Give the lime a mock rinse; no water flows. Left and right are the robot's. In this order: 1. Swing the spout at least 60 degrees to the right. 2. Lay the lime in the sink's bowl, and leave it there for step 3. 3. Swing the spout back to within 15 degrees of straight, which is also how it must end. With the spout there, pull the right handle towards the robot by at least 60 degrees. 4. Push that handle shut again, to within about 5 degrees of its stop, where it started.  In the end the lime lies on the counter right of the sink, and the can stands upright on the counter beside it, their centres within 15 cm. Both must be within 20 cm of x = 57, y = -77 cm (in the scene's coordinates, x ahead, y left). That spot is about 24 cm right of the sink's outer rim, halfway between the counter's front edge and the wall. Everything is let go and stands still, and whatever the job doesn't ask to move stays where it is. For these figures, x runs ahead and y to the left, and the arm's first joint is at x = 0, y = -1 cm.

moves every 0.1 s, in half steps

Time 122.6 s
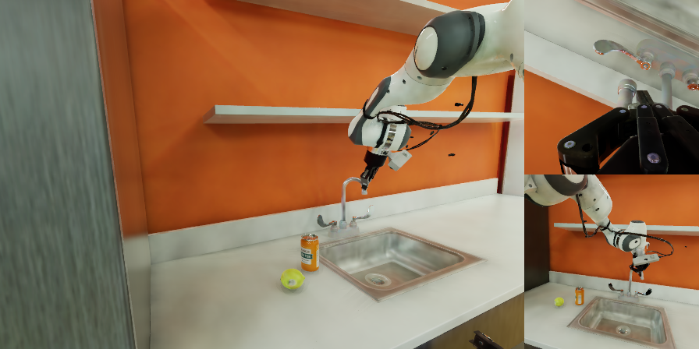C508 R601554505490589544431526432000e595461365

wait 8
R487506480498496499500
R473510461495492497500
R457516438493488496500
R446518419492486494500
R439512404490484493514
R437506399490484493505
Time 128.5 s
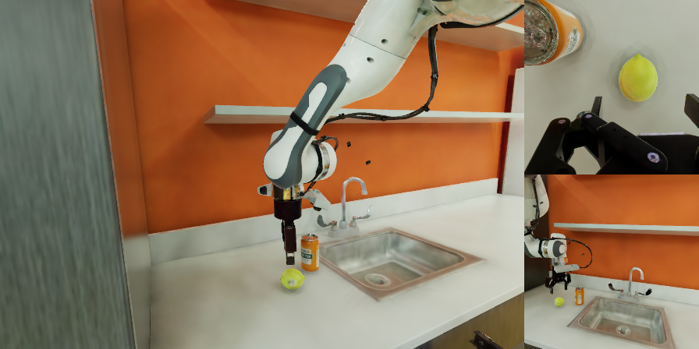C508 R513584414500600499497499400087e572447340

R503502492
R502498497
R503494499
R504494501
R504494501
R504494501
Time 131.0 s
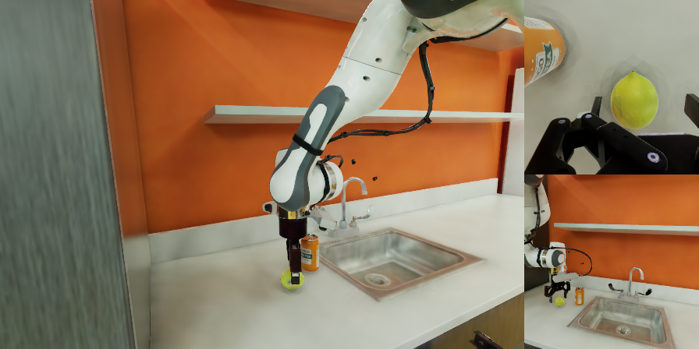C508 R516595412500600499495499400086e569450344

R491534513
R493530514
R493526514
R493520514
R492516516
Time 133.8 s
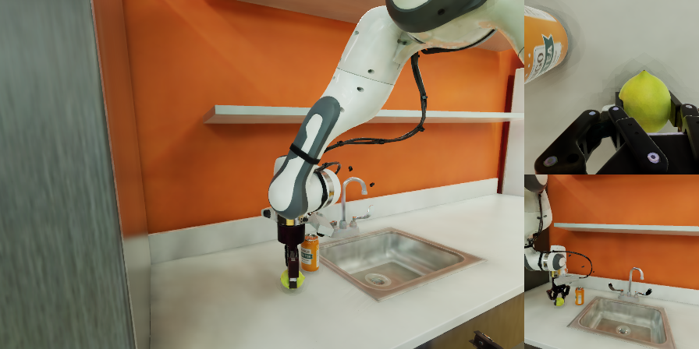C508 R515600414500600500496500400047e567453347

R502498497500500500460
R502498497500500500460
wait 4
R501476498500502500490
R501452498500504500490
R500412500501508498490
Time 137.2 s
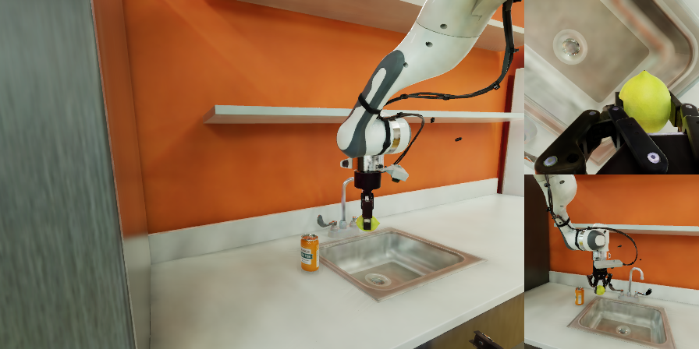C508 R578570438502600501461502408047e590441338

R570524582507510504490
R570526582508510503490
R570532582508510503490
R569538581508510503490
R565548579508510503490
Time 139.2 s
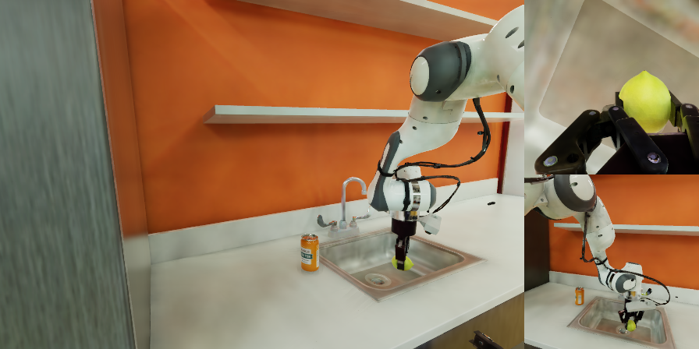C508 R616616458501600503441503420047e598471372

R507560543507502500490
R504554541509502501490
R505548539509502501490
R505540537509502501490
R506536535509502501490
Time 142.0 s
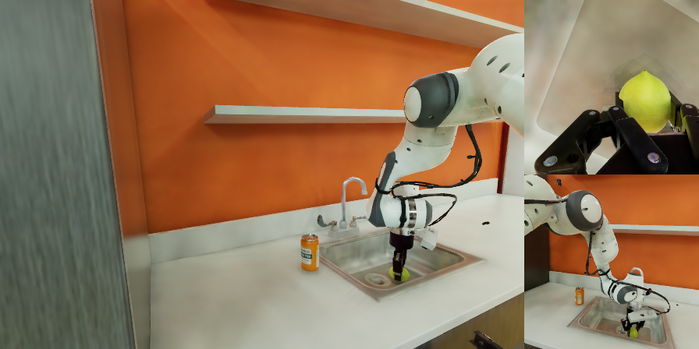C508 R617628464501600507440506420047e599482378

R501498496
R499498497
R498498496
R498498496500502500529
R498498496500502500529
R501498496500502500529
R501498496500502500521
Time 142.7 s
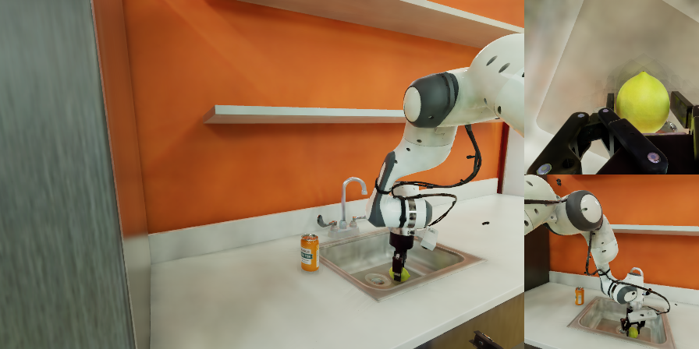C508 R617628464501600507440506420067e599482378

R499498497500502500513
R499498497500500500505
hold
hold
hold
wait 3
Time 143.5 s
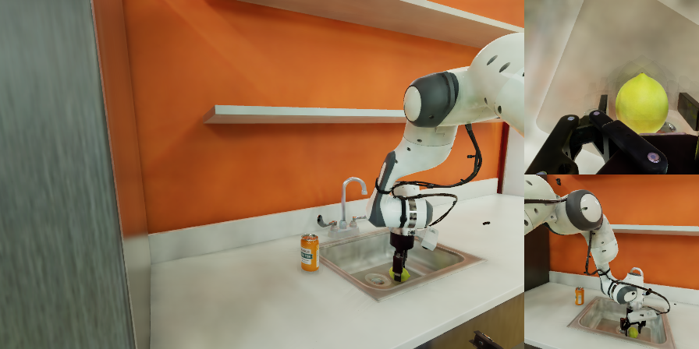C508 R617628463501600506440506420076e599482378

hold
R499478502503498499500
R498456503504496501500
R497418508509492501500
R497388512512488500500
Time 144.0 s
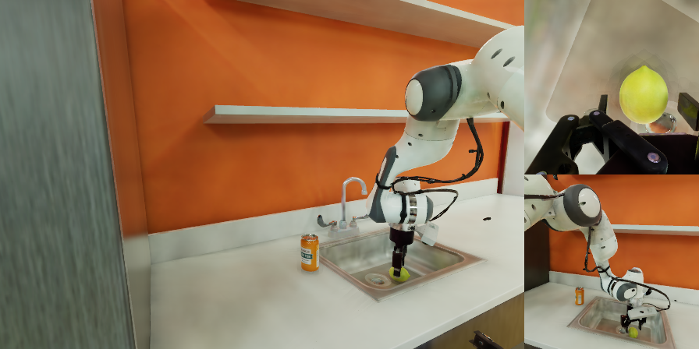C508 R617622465501600510440509420076e599478376

R498370525513484502500
R499364535514482500500
R499368545513480502500
R500376550513480502500
R502382554511480502500
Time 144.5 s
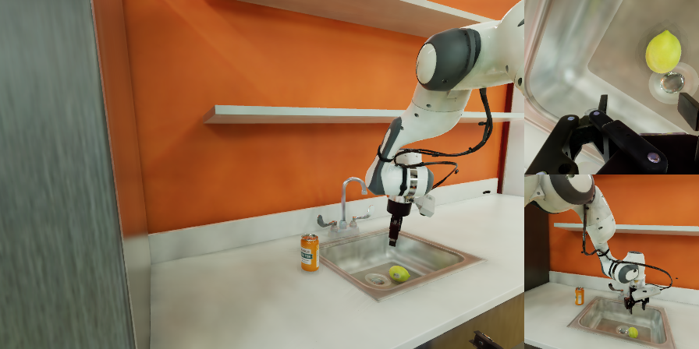C508 R616597475500597522446519418076e599466368

R505386558509478501500
R506384564509478501500
R506384571509478501500
R506386574511480502500
R506388574512480500500
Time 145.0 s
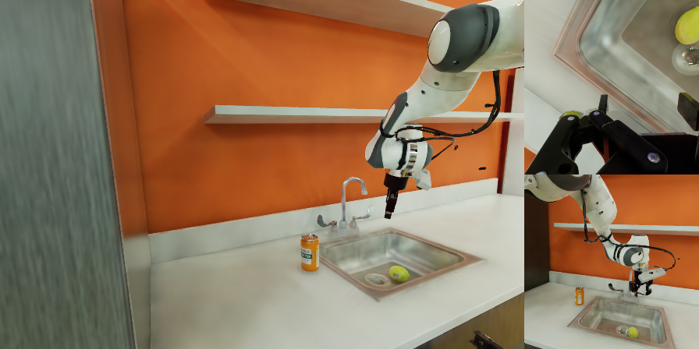C508 R616574487498595532453527416076e601460363

R500396577510480499500
R494406578510480499500
R480428581507480500500
R469446583507480500500
R460470582506482499500
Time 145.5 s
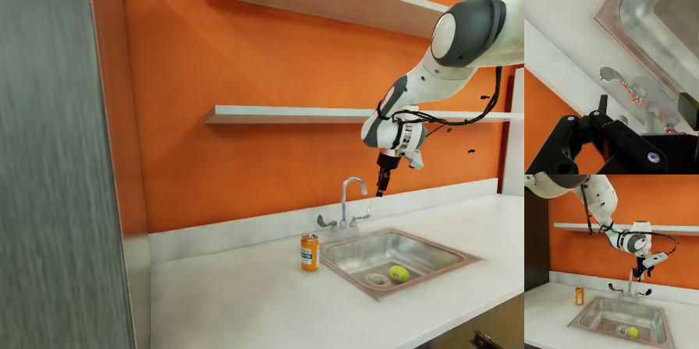C508 R611556499494592540460534415076e601459362

R455490583506484499500
R451510578504488498500
R448520571501490498500
R456528538498494499500
R465534506
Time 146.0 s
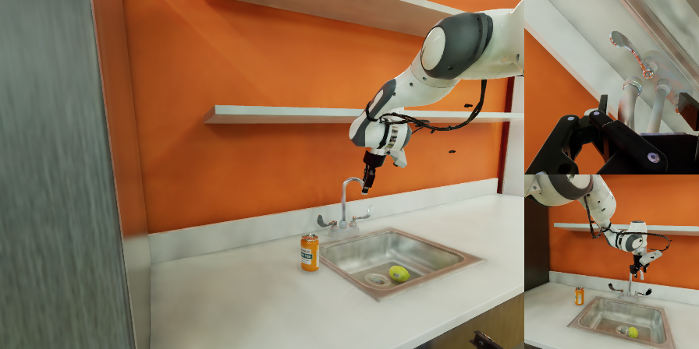C508 R601555507491590542465537414076e599462366

R479528474496510502500
R486520455496520507500
R483510439496528509500
R475508421494532513500
R461506417493532514500
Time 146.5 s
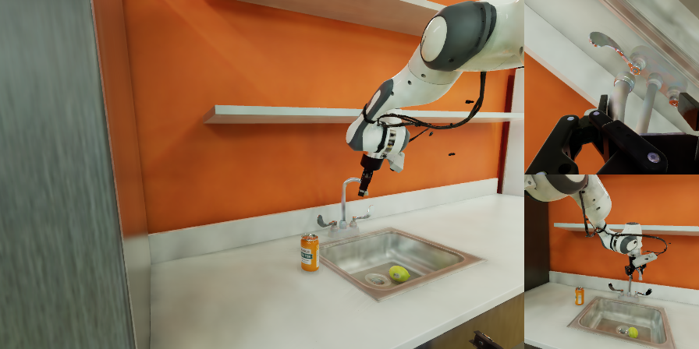C508 R597557501492590543451534420076e597459363

R454506421493530514500
R458506436492522512500
R458506451493518510500
R460506462496516509500
R465506470497516508500
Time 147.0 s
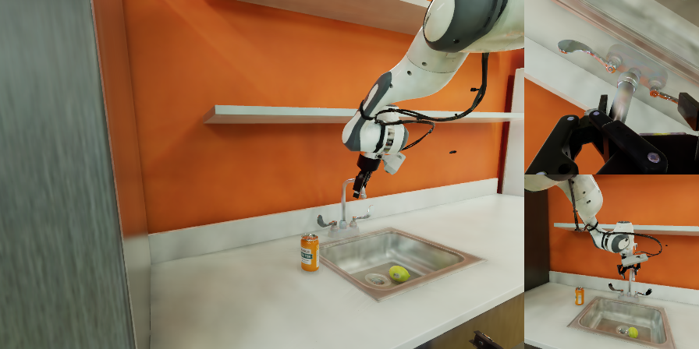C508 R590556492493590542438529427076e594454357

R468506476497514508500
R474506481497510505500
R478506486497508505500
R480506487498508503500
R479506488498508503500
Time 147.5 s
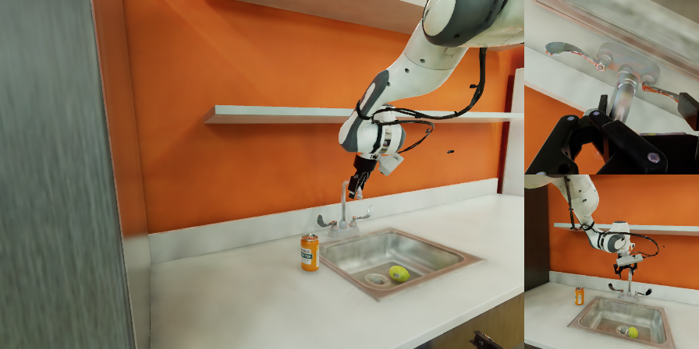C508 R586556489493590542432526431076e592452355

R479504488498508503500
R481504490498506503500
R486504493
R492504494
R495504497
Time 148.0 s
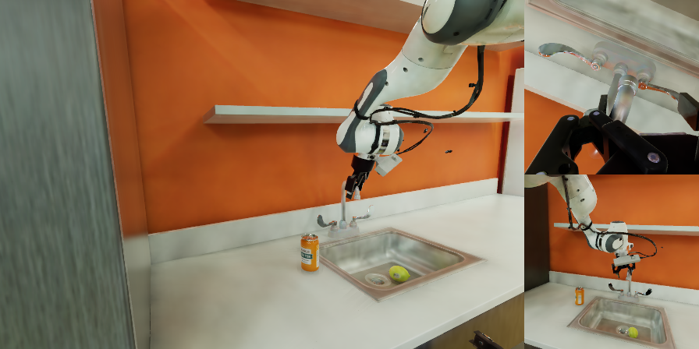C508 R584556488492590542430525434076e591452354

R497504498
R497504498
R496504499
R496504499
R497504501
R497502501
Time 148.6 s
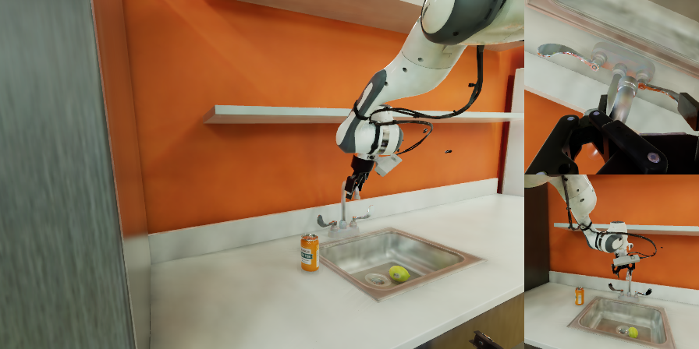C508 R583557488493591542430525434076e591452354

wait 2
R519502489499494497500
R539502478500486493500
R566506479500476488500
R590504487503468485500
R599508510504466486492
R596512532504466486492
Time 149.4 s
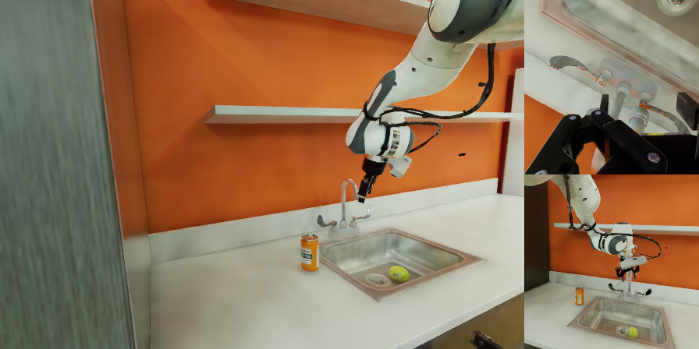C508 R595560485493591540441529425071e595451355

R587518550504466486489
R579524566504466486495
R577530580503466485492
R578534585502466487500
R579536591502466487491
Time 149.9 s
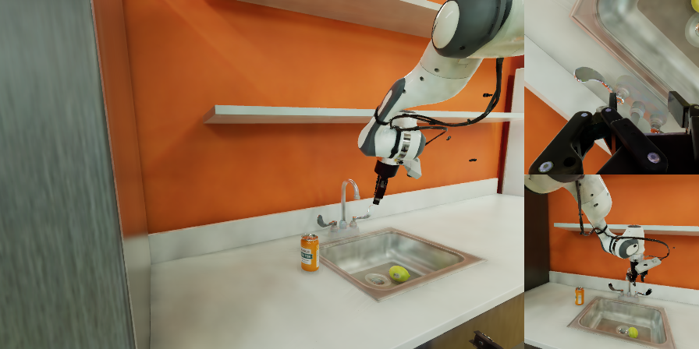C508 R608563492494591540459534416058e600457360

R580536593503466485495
R570536601503464485494
R560538609504462483500
R538540616504464483500
R525540622504464483500
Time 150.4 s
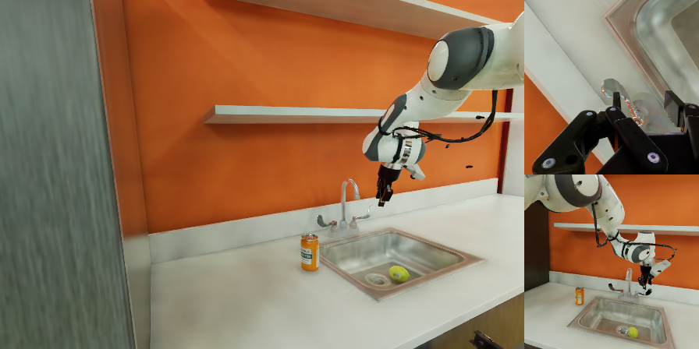C508 R616569505494592540480538410051e605469370

R512546613503470485500
R505552604503474488500
R504558582504480491500
R501560563503486492500
R501560542502492494500
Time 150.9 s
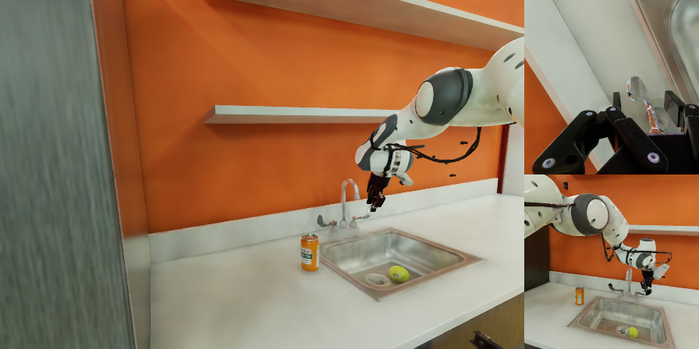C508 R613579517494592539492539408051e605484379

R502556526501494496500
R508538498502504501500
R518522476502512504500
R519508457502526511500
R515498438499534516500
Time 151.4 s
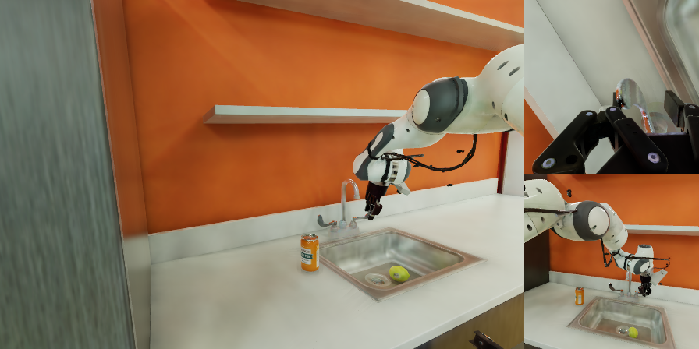C508 R611586515494592540486538409051e604486379

R508492422496540521500
R501490412495542523500
R491490412495542523500
R483490417494540520500
R486490434496530514500
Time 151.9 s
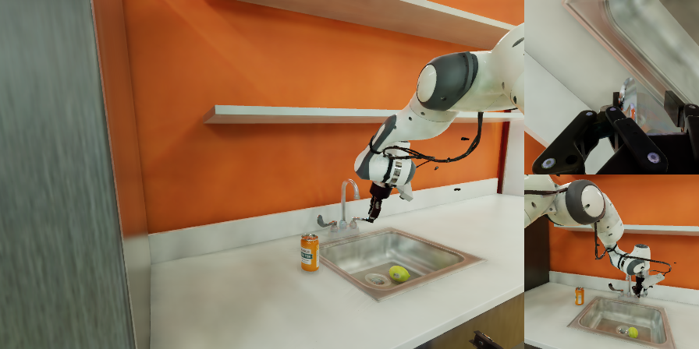C508 R607586504490592538460532414051e603476375

R486492445497528512500
R486492455498524511500
R489492462499524509500
R493492467500520507500
R500494474499516504500
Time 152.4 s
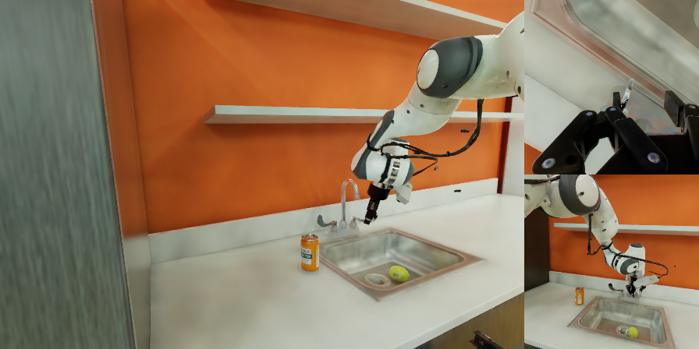C508 R602585498489592538447527420051e601471372

R503494478499514504500
R503494481499512504500
R502492482499514504500
R499492483501514503500
R503492485501512503500
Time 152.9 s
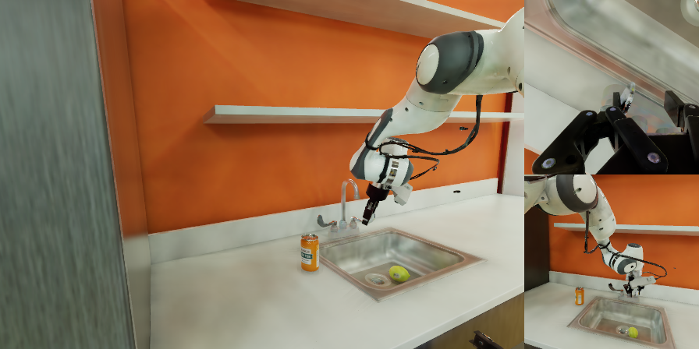C508 R600585495488592538440524423051e600469371

R505494489502508501500
R511494491
R514494493
R513494494
R513494494
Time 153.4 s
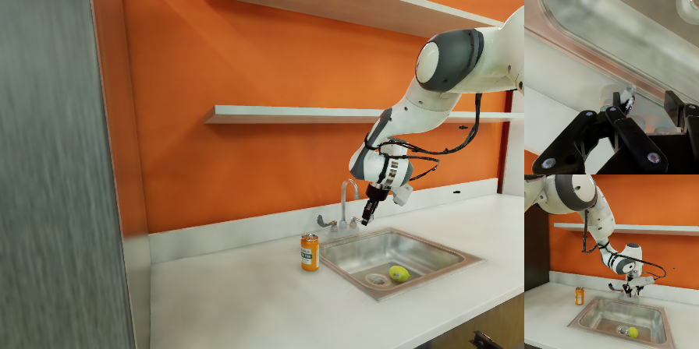C508 R599585494489592538439524425051e600468370

R512494496
R510492499
R506494502
R502496504
hold
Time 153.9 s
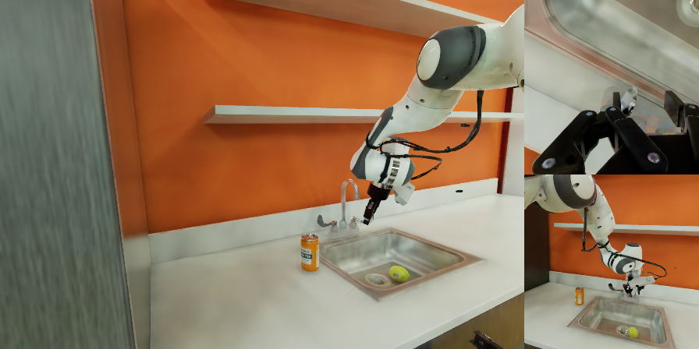C508 R601584494489592539438524425051e600467369

hold
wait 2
R513498516
R525494531
R539492547500496500500
R545492559499492497500
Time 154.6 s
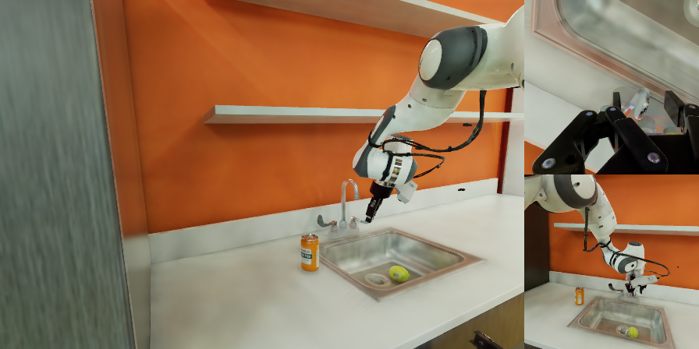C508 R604582496490591540437525427051e601468370

R547500567499478490500
R546510571501464484500
R540516577503454478500
R536518586502450475500
R526518591503448473500
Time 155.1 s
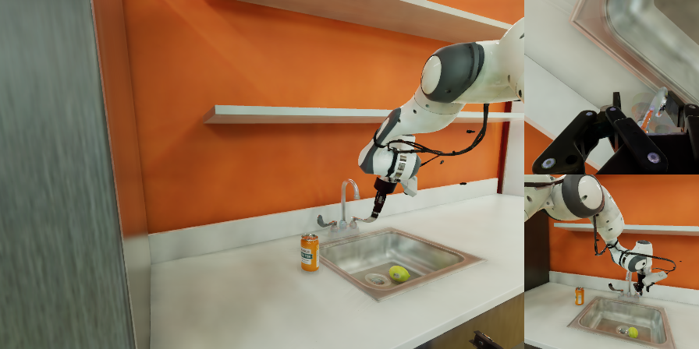C508 R612580505492592539455532416051e605474373

R517518590504450476500
R511518577503460481500
R505518568502466482500
R503518562503470485500
R500516555502472487500
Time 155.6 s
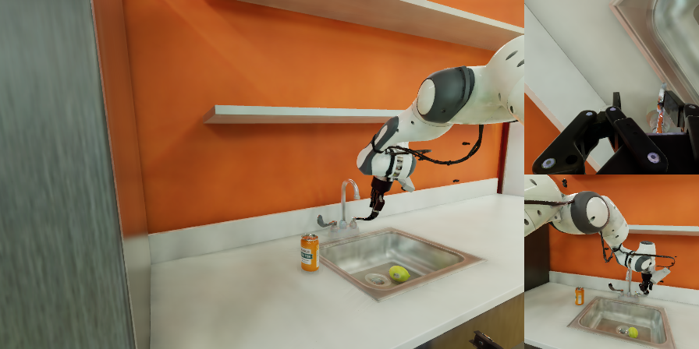C508 R614581515494591540477538410051e606483378

R499516549500474488500
R499516542499478490500
R496514538499480490500
R496514536499480490500
R496514536499480490500
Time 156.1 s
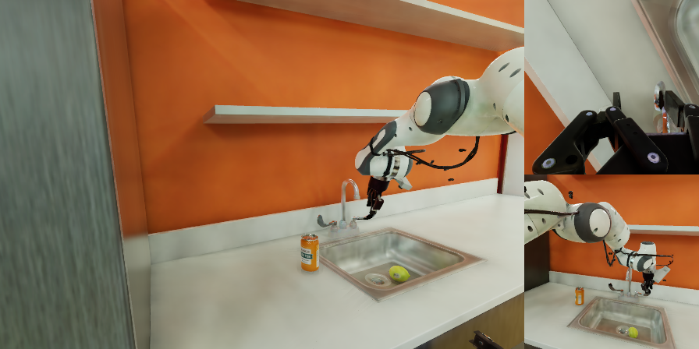C508 R614581519494591540488540409051e606488380

R495514533500482493500
R497516527499486494500
R497516522499490494500
R498514518498492496500
R498514513498492496500
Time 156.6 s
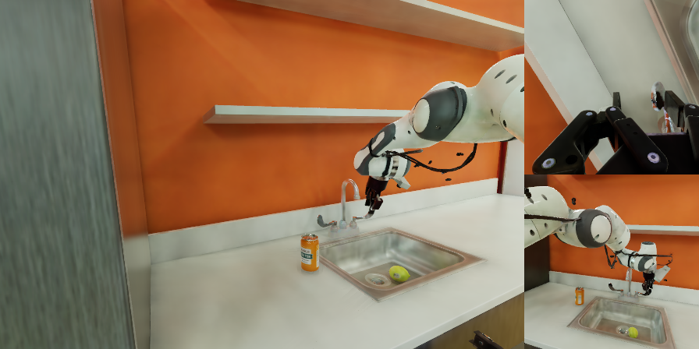C508 R613581522494591541492540409051e606492381

R500514512498492496500
R498514511498492496500
R500508512499494497500
R500498514
R503488514
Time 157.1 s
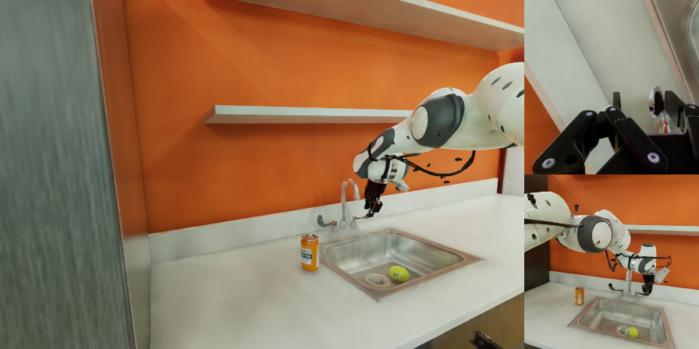C508 R613585522494592539495539408051e606495382

R503484509
R503486507
R501490503
R500496500
R498498499
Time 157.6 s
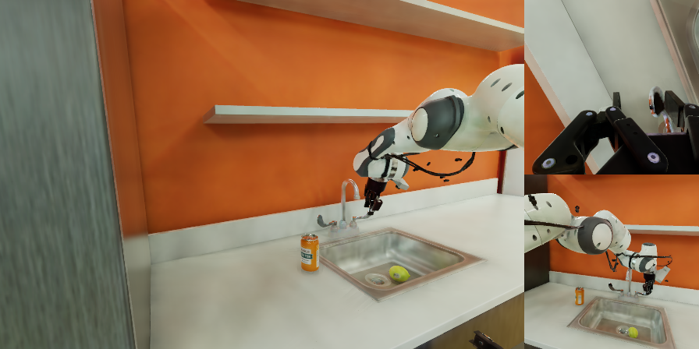C508 R613583523494592539496539408051e606496382

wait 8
R512482493
R526466486
R541454467497504501500
R552448446496508499500
R546466415490512501500
R537488393484516502500
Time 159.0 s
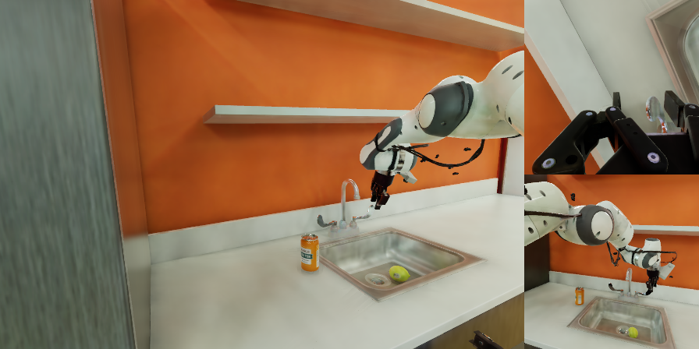C508 R620576520496592540493539408051e608488380

R522512380482520502508
R513528375481524504508
R505540376482526502510
R501546379482526502505
R498550384482526502510
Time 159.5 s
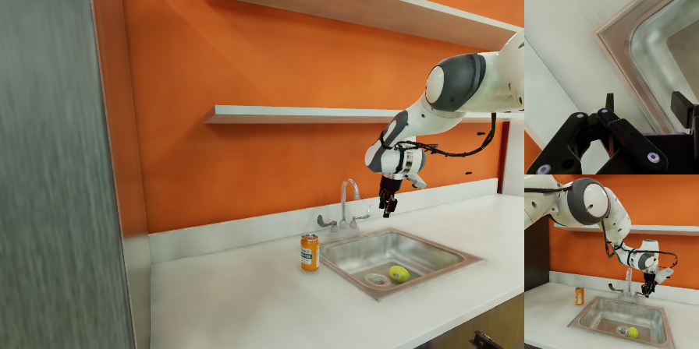C508 R621582503497595531483530406064e608476375

R496550387483526501505
R496548390483528501509
R497546392483528501500
R498546394484528499509
R499544396486528500505
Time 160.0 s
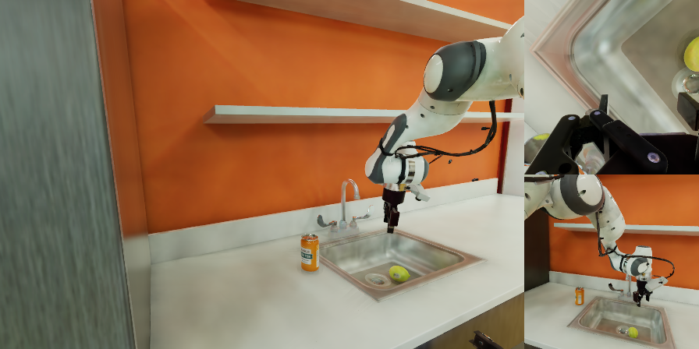C508 R618593487499598521471520406077e605471372

R499544396486528500509
R501544397486528500505
R502544403486526500506
R503542411488524500500
R506532430493520500500
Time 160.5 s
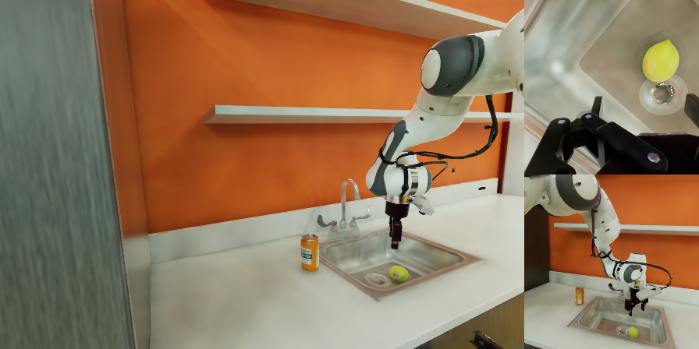C508 R616603473501599512461512409087e603469371

R508528441496516499500
R511522450496514499500
R511520457497514501500
R513516463498512499500
R511512469498512499500
